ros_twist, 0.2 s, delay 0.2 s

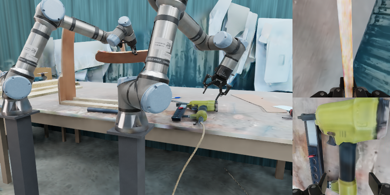R 350 -655 111, -13 42 -90, 8 -90 -43, 71. L 674 -77 341, 78 10 -62, 56 35 75, 13. Camera -825 -745 328, 91 35 -20, 36 -93 0

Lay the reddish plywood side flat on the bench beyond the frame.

right_twist: {linear: {x: 0.000, y: 0.000, z: 0.000}, angular: {x: 0.00, y: 0.00, z: 0.00}}
right_gripper: {position: 0.072}
left_twist: {linear: {x: 0.002, y: -0.003, z: -0.085}, angular: {x: -0.01, y: -0.04, z: 0.04}}
left_gripper: {position: 0.000}
